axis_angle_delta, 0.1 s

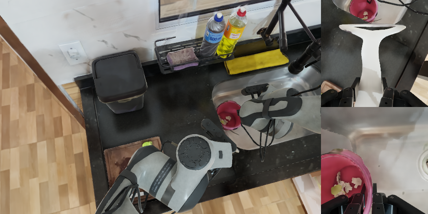R 543 -437 -49, 27 13 -95, -1 -99 -14, 13. L 356 -135 196, 12 -25 -96, -89 -46 1, 41. Camera 221 41 1033, 38 -10 -92, -24 -97 0

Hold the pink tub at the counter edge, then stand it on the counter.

right position: 0.0 0.0 0.0; gripper: 0.0
left position: -1.1 0.4 0.5; rotation: -0.14 -0.37 0.92 1.2; gripper: 0.2
